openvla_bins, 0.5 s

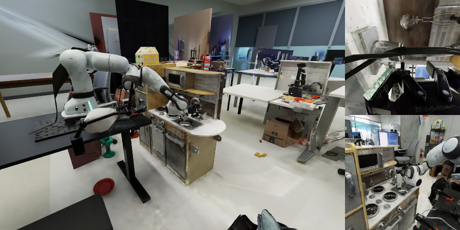R 261 -48 1404, 90 -2 43, 13 -94 -31, 55. Camera 590, 0 -93 -38

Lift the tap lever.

128 128 128 128 128 128 159
